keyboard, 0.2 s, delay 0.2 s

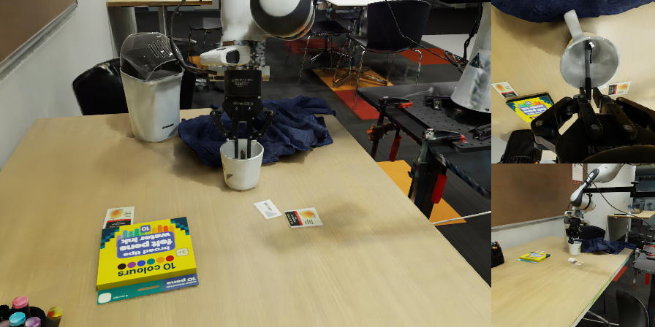R -2 391 695, 0 94 -34, 100 0 0, 21. Camera 497, 1 52 86, 100 -1 0

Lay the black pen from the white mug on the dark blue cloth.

> r14 s3 x21
